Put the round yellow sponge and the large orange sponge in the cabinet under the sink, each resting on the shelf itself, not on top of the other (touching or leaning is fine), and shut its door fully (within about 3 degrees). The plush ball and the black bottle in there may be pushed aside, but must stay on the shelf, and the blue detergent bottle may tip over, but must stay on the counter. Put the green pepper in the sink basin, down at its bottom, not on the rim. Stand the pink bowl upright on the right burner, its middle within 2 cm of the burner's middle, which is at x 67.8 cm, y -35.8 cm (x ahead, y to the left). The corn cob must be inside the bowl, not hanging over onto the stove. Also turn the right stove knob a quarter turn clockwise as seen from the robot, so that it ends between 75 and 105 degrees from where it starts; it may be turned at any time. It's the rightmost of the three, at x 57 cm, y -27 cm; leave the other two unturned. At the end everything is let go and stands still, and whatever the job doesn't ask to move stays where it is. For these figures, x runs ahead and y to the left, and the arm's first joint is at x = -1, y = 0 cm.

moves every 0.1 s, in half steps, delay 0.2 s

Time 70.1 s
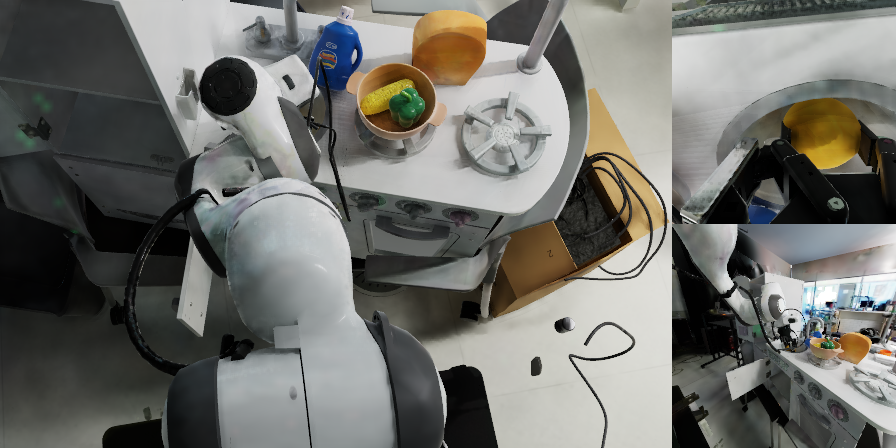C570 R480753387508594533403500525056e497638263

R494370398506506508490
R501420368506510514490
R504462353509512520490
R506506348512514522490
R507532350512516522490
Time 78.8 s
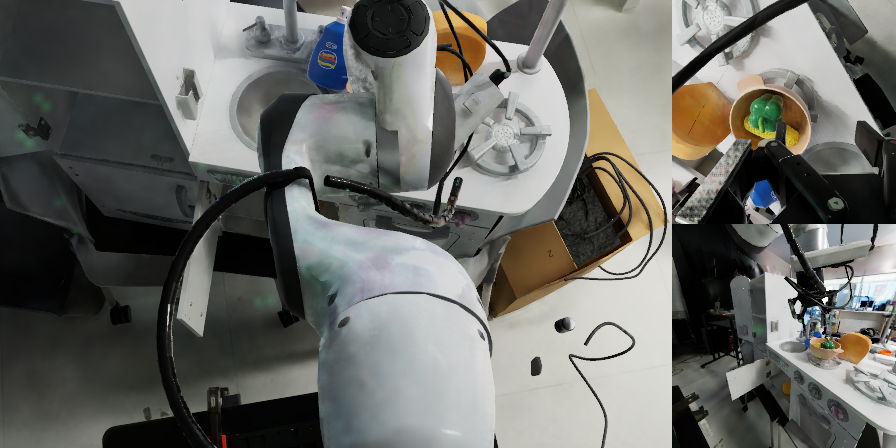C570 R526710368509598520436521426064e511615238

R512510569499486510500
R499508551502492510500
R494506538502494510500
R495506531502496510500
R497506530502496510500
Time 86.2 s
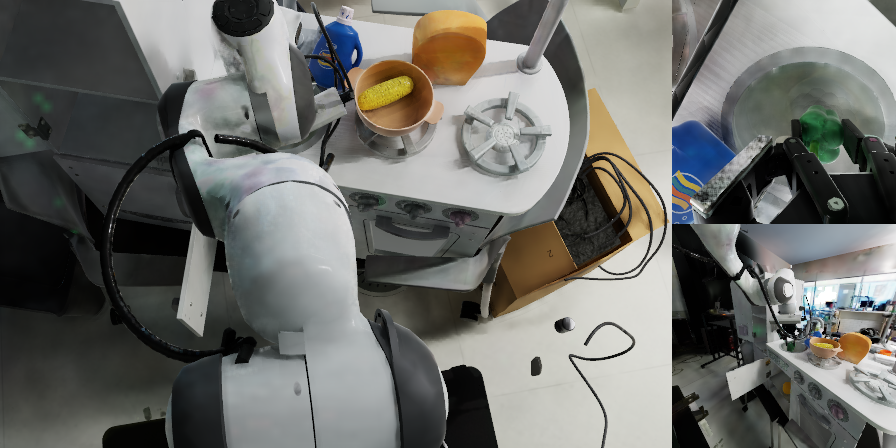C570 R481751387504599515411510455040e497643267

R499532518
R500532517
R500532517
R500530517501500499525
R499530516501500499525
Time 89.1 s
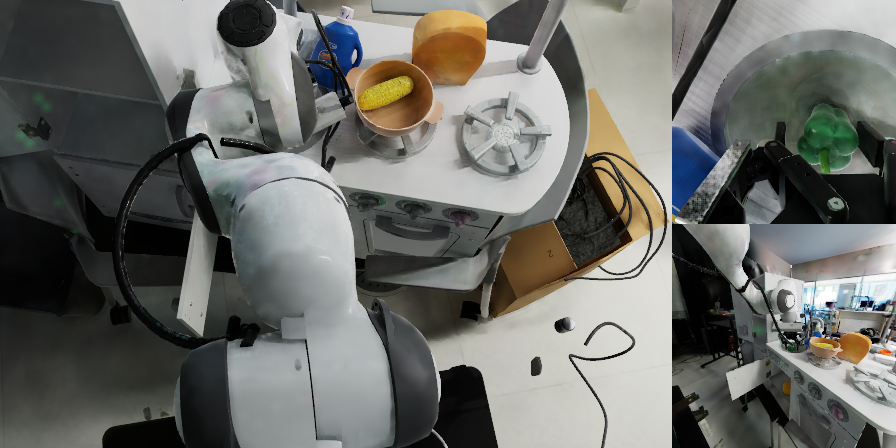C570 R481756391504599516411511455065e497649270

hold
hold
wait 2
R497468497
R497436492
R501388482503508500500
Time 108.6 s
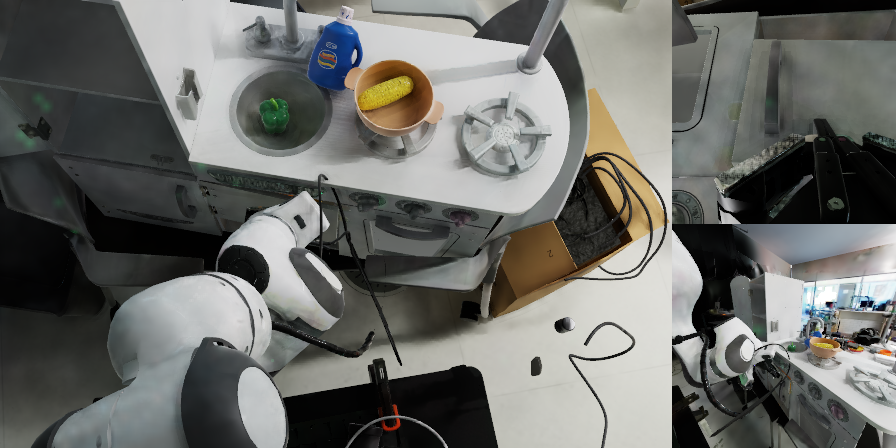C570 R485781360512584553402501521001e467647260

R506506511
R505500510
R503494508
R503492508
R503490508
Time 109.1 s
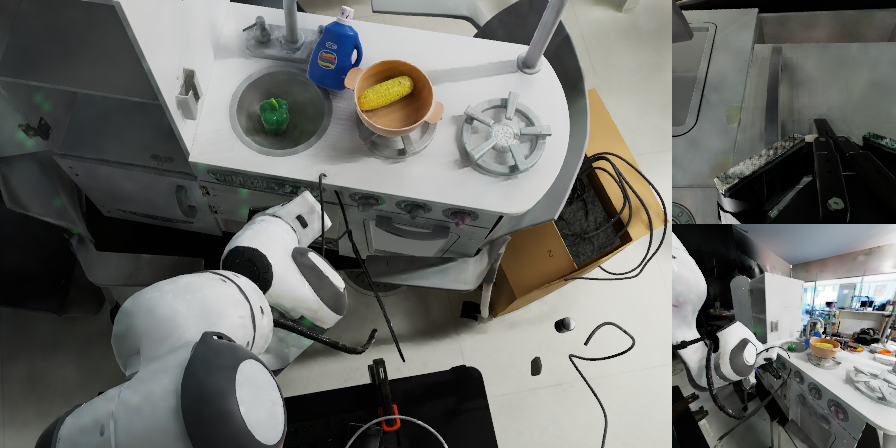C570 R486783361512583554402501521001e466650261

R503490508
R499476480500502500500
R496462452497500500500
R498418429490492496500
R500378404481482491500
R509350406474474487500
R519334413468468481500
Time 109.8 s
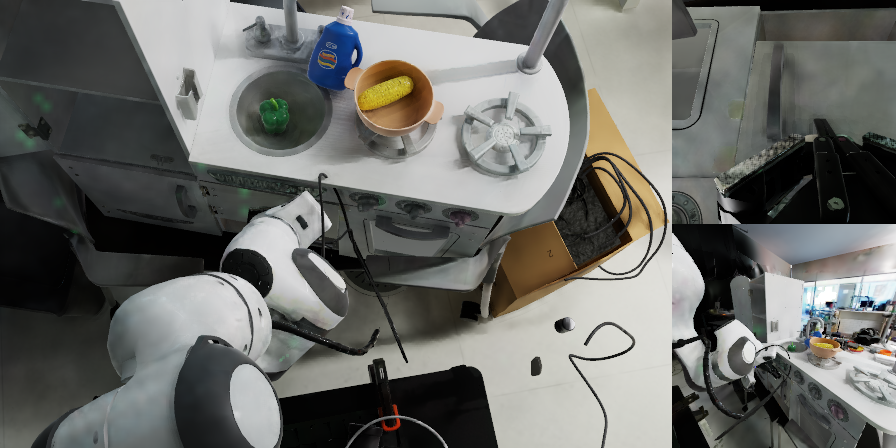C570 R486778359512583554402503517001e469644258

R522344427468466484500
R521358434471464487500
R522364444470460488514
R525368450468454484500
R532362464466446484505
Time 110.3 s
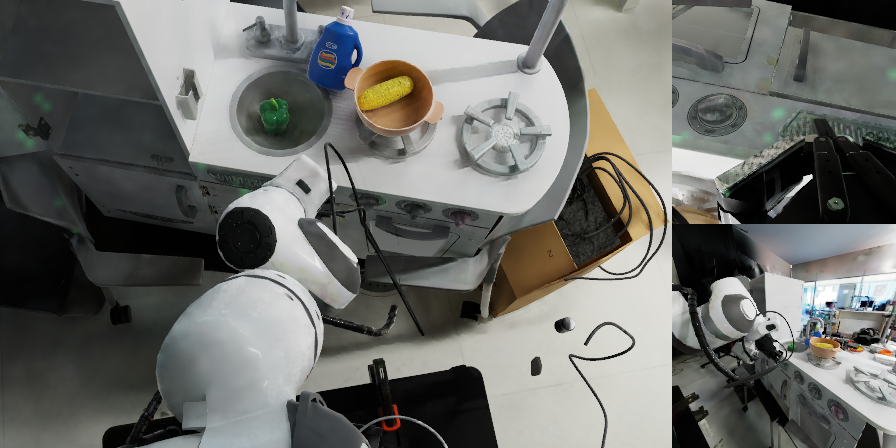C570 R492753355513589544401515498004e487622246

R536356476464438483495
R545360502463428481504
R553366520460422481508
R559390545461420483517
R563412565463418487509
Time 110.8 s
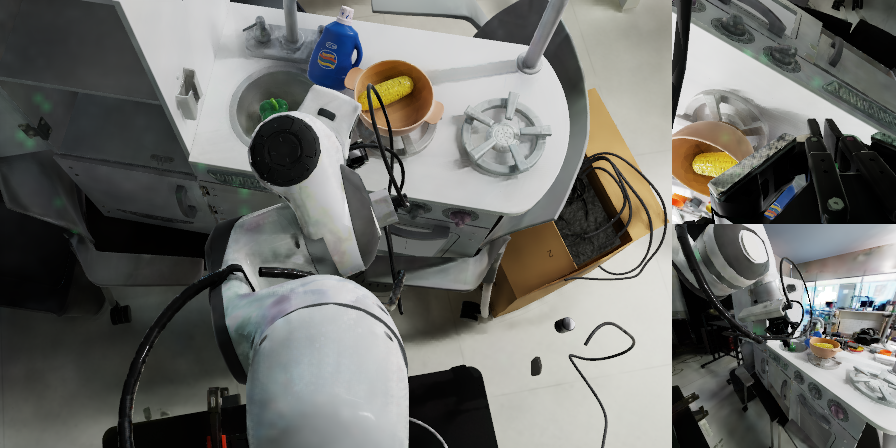C570 R504726358512595530411524461019e503613236

R553448575469426492516
R542478581472434495508
R512504558479454499507
R487514534484472502500
R468514511490482505500
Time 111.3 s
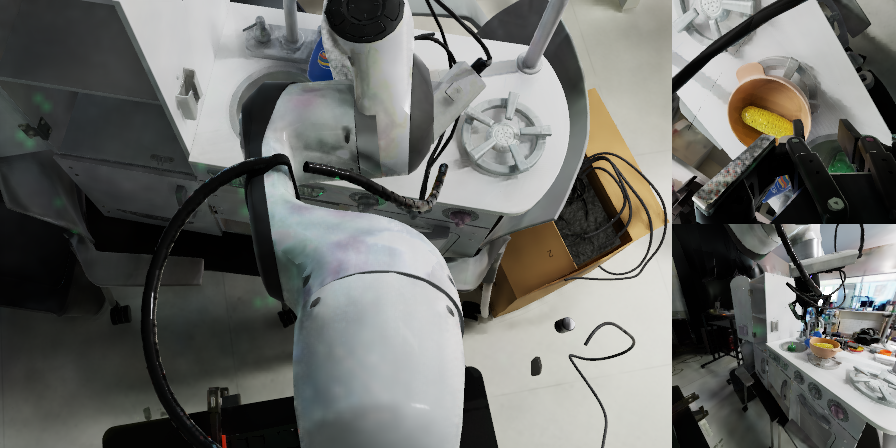C570 R521712371511597520436522427036e507616241

R462508497492488506500
R463502487492490506500
R466500484492492506500
R473500485494494503500
R483500489
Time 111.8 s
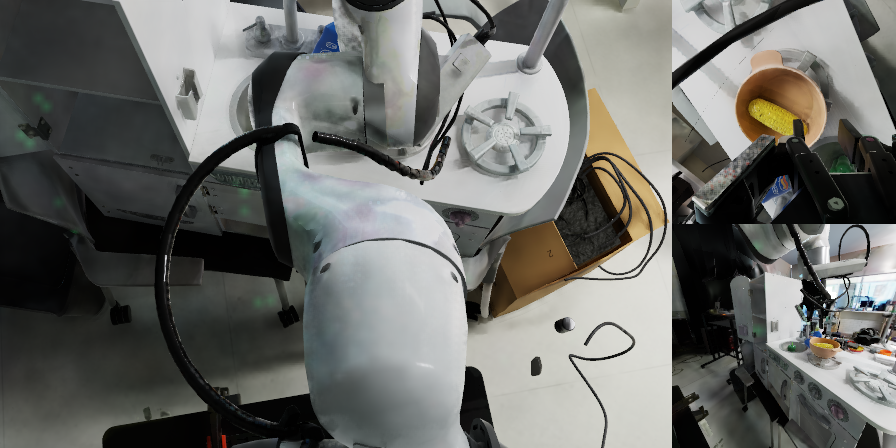C570 R519714374509598517440519423037e508620246

R491500492
R498500493
R500500494
R500498494
R500498494
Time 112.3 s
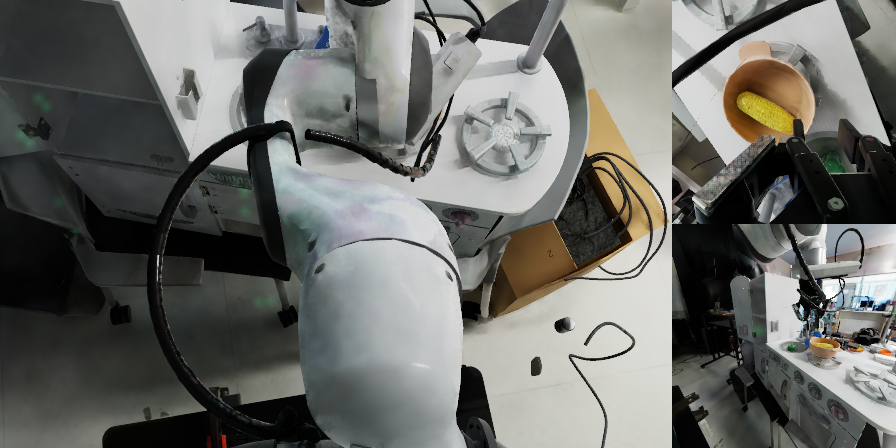C570 R516714373508598516441517421037e508620246

R500498494
R500498494
R501498496
R503500494
R503500494
R501500496
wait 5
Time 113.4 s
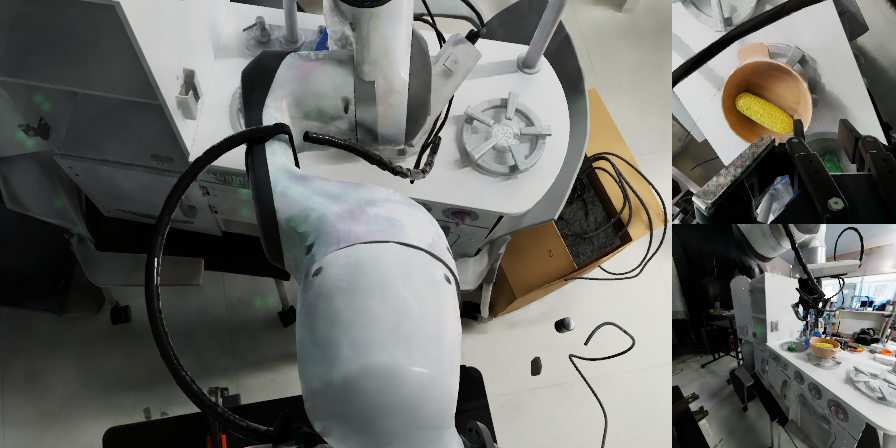C570 R517714372508598515441517421037e508620247

R500524508499500501500
R499548516
R499572521496500502500
R499588527496500502500
R501592531496500502500
R501586534496500502500
R501570534496500502500
R502558535
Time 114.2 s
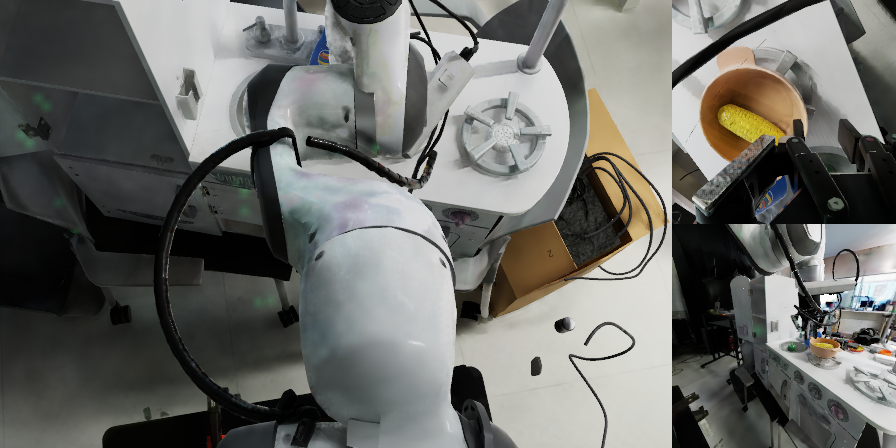C570 R517727372508599511441513420037e508623250

R501538534
R502524532
R501512531
R501508528
R499506527500500500464
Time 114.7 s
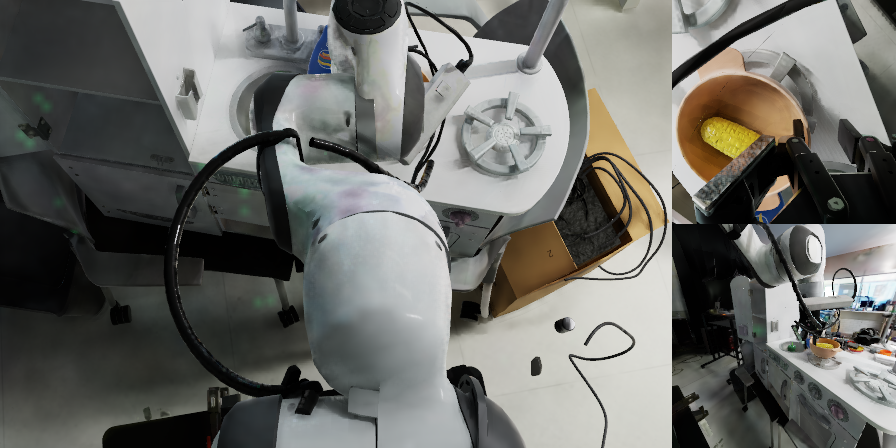C570 R517733372507599509441512420037e508627254

R501508525500500500464
R501508523500500500468
R500508514500500500478
R502506507499500501488
R500502500497500500495
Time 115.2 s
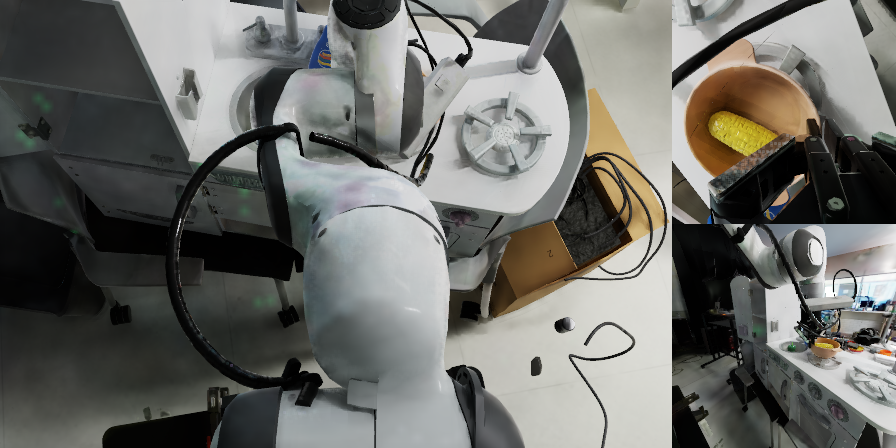C570 R517734376507599510441513421005e508628256

R501502496497500500495
R500502494
R500502494
R500502494
R500502494
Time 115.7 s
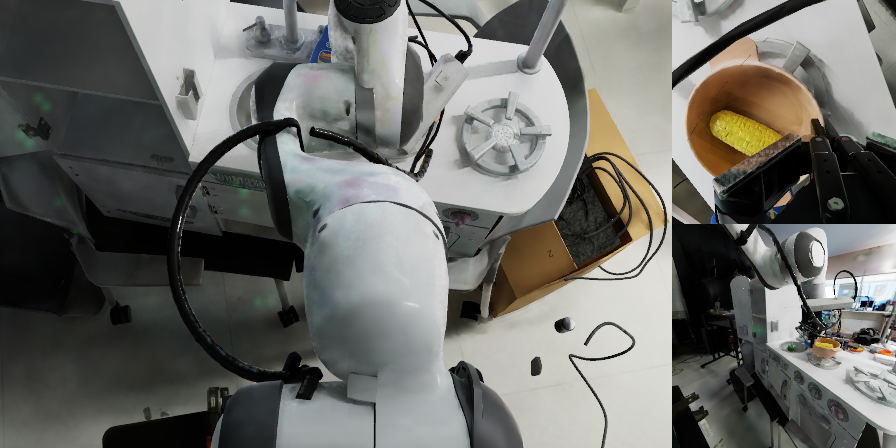C570 R517734376507599509440512421005e508629257

R500502494
R501502496
R501502496
R503476491
R507450487497500500496
R539432488
R570416490504500501496
R609424487
R634442478
R646460470
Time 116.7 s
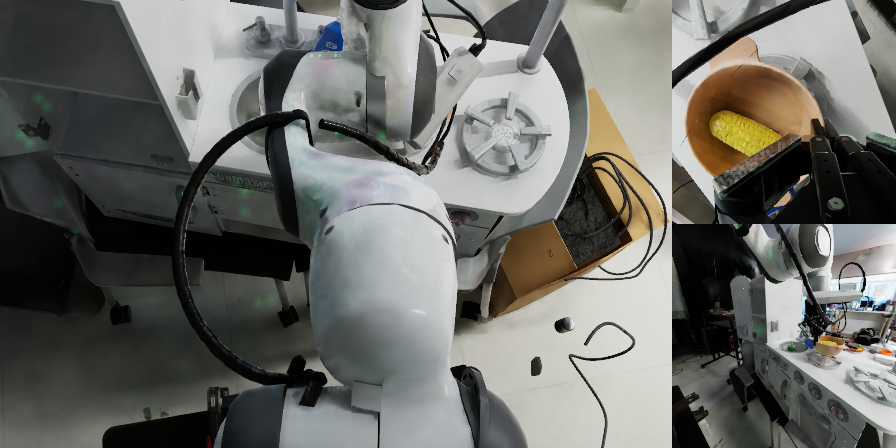C570 R525727375508599508440511421005e510628255

R648470469
R641476476506498500496
R635478485507498498496
R596500492507498498496
R561526500506498500496
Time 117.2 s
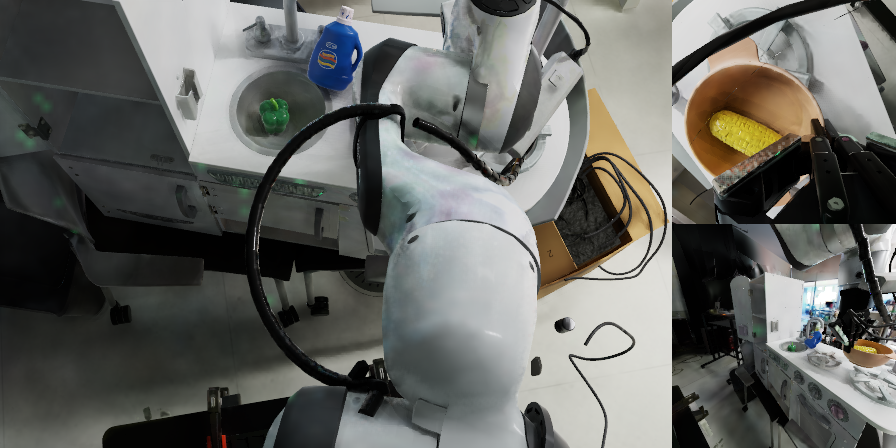C570 R554725369508599508440511421005e518627253

R524542506506498500496
R505550510
R499538510506498500496
R499522507
R500502508506498500496
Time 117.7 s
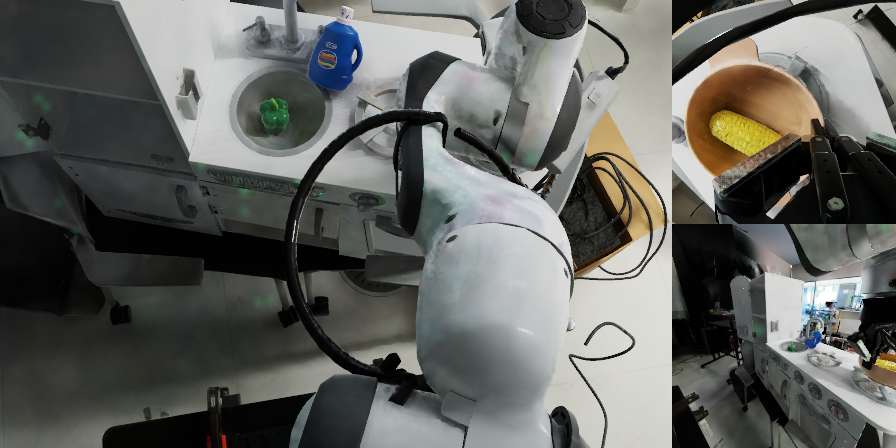C570 R561733367508599507440510421005e521629254

R499496507506498500495
R499496507506498500495
R499496507506498500495
R499496507506498500495
R499496507
R499496507
R499496504
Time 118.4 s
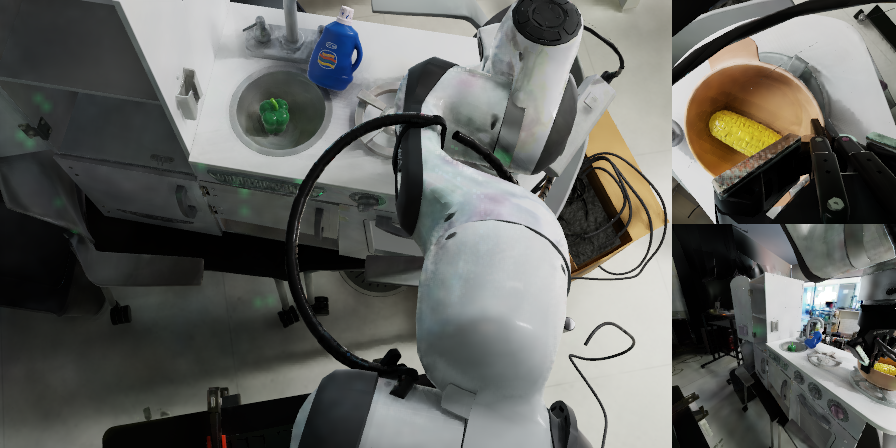C570 R562734368508599507441511420005e521630255

R499496501
R499494499
R497494497
R498494496
R498494496
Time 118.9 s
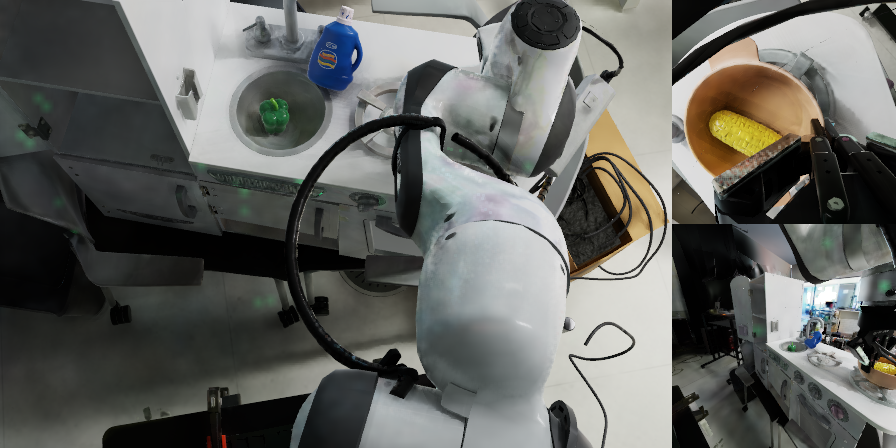C570 R562734369508599509441512420005e521630255

R500494494
R498494496
R500496497
hold
hold
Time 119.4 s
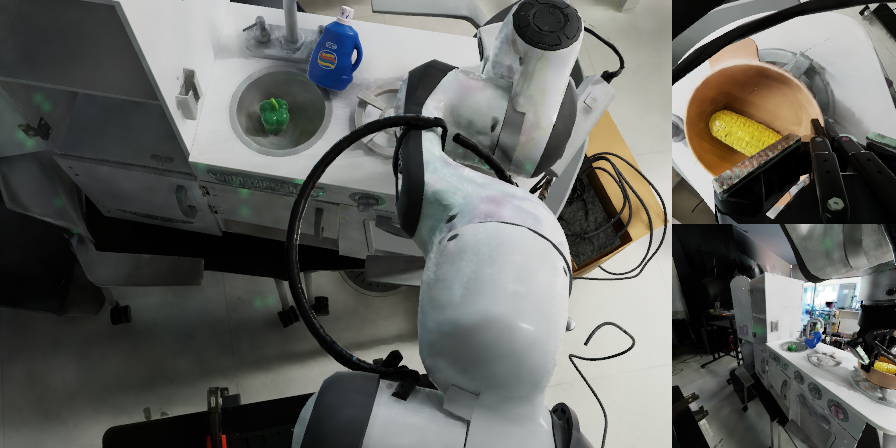C570 R561733368508599510441512420005e522629254

hold
hold
R500500500500500500529
R500500500500500500530
R500468494501500499527
R497438489501500496517
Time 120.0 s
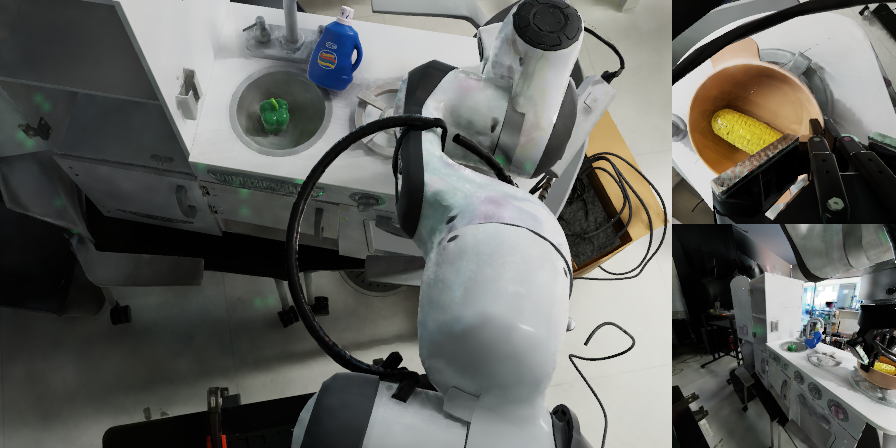C570 R561733368508599510441512420018e521628253

R505430460495490479507
R511436430488482461500
R517472409479474444500
R518504399477472437500
R518530399478466430500
